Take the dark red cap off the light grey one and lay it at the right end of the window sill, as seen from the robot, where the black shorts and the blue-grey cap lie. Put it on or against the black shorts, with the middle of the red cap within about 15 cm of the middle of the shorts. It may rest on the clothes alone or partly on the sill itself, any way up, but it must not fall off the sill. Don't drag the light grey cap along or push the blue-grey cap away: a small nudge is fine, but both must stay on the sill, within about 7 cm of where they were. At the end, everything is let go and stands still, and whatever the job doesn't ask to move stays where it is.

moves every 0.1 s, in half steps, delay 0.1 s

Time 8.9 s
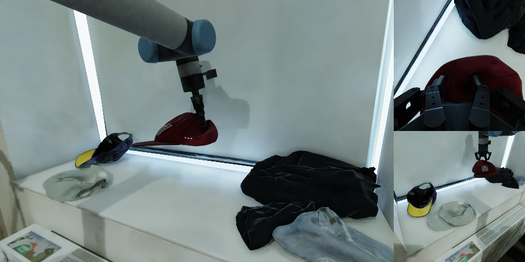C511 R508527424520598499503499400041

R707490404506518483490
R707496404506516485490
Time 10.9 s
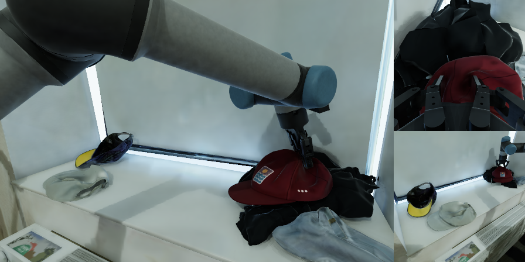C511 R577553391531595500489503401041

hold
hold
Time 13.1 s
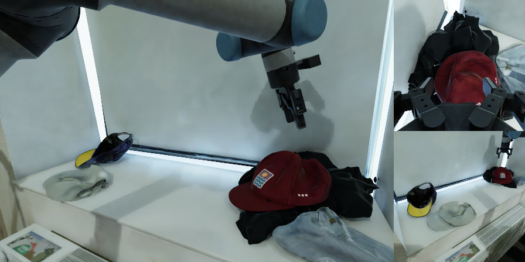C511 R569524391530595500489503401075

R498482504
R498488504
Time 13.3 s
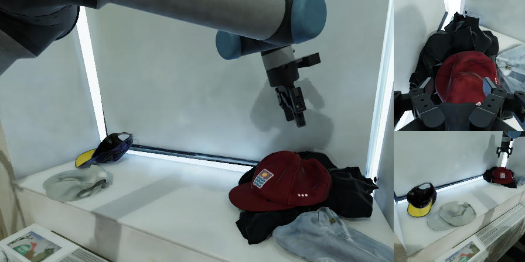C511 R568523391530595500490503401075

R499494502
hold
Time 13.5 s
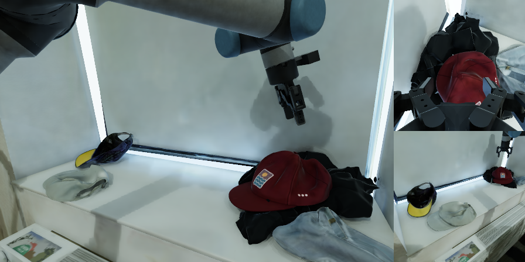C511 R568522391531595500490504401075

hold
R501504498
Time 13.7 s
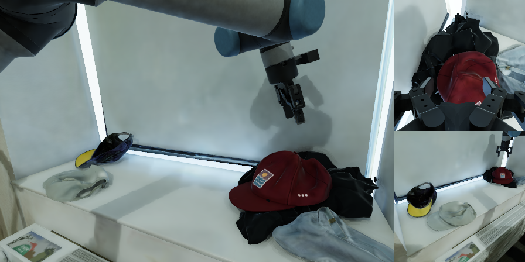C511 R568521391531595500490504401075

R501504498
R501504498
R501504498
R501504498
R501504498
R501504498
R501504498
R501504498
R501504498
R501504498
R500504500
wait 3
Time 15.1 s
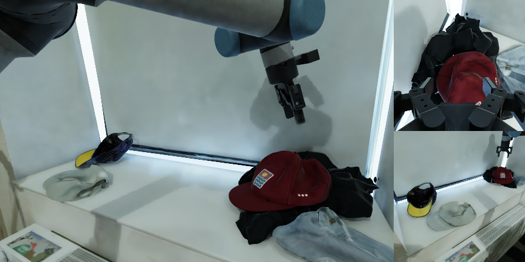C511 R568522391531595500490504401075

hold
hold
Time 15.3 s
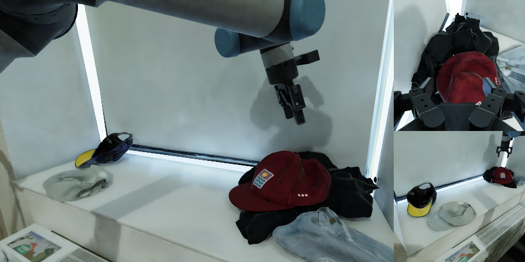C511 R568522391531595500490504401075

hold
hold
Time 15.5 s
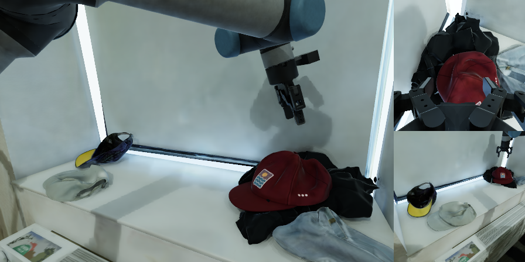C511 R568522391531595500490504401075

done
